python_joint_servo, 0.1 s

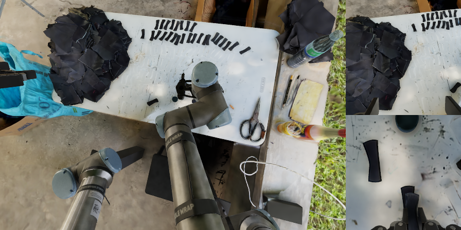R joints -54 -111 -111 -49 90 -65, 514 -98 29, -2 -1 -100, 98 18 -2, 17. L joints -45 -53 -110 -85 71 42, 372 370 427, 49 3 -87, 0 -100 -3, 87. Camera 358 -104 724, 6 16 -99, 30 -94 -13
right.servo_j([-0.945, -1.944, -1.935, -0.860, 1.567, -1.134])
right.gripper.move(0.017)
left.servo_j([-0.777, -0.917, -1.919, -1.482, 1.237, 0.734])
left.gripper.move(0.087)

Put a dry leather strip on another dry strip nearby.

right.servo_j([-0.934, -1.963, -1.942, -0.842, 1.570, -1.212])
right.gripper.move(0.006)
